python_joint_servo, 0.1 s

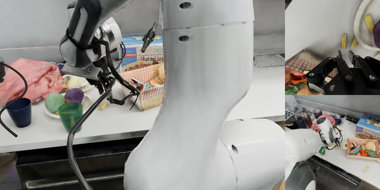R joints 15 17 4 -120 -25 143 71, 598 171 263, 22 -16 -96, 53 85 -2, 25. Camera -262 130 727, 86 -10 -49, -12 -99 0
arm.servo_j([0.254, 0.289, 0.074, -2.095, -0.442, 2.500, 1.236])
arm.gripper.move(0.025)

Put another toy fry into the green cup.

arm.servo_j([0.264, 0.358, 0.051, -2.090, -0.490, 2.580, 1.286])
